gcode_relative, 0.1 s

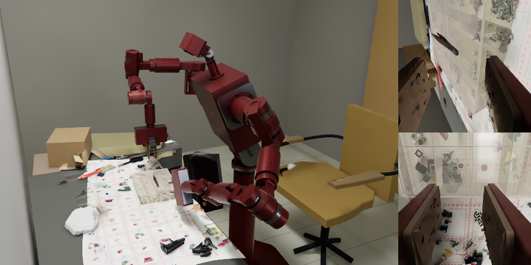R 417 -125 142, 0 0 -100, 100 0 0, 22. L 383 133 101, 13 -89 -43, -5 43 -90, 30. Base. Camera 729 1544 869, -29 -89 -34, -95 31 0

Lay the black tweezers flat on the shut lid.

T1 G91 G1 X-0.7 Y-0.4 Z0.4 A0.0 B0.0 C0.2 S22.3
T2 G91 G1 X0.0 Y0.0 Z0.0 A0.0 B0.0 C0.0 S29.8
